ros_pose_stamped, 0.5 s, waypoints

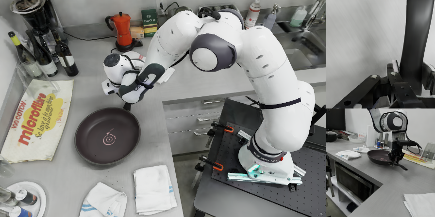R 650 -88 62, -1 -18 -98, -100 2 0, 31. Camera 220 507 976, 22 -55 -81, -93 -38 0
pose: {position: {x: 0.6504, y: -0.0878, z: 0.0622}, orientation: {x: 0.699, y: -0.709, z: 0.062, w: 0.066}}
gripper: {position: 0.0313}

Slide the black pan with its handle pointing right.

pose: {position: {x: 0.6630, y: -0.0819, z: 0.0603}, orientation: {x: 0.717, y: -0.692, z: 0.061, w: 0.061}}
gripper: {position: 0.0604}
